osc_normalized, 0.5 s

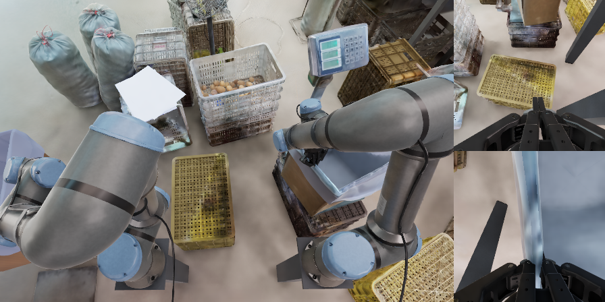R 382 -358 699, -40 -23 -89, 46 -89 3, 6. L 253 408 852, 15 -59 -79, -96 -28 3, 2. Camera -81 3 1733, 47 1 -88, -1 -100 -2

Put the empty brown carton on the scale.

[-0.006, 0.001, 0.007, -0.002, 0.003, -0.002, -0.03, 0.000, 0.000, 0.000, 0.000, 0.000, 0.000, 0.97]
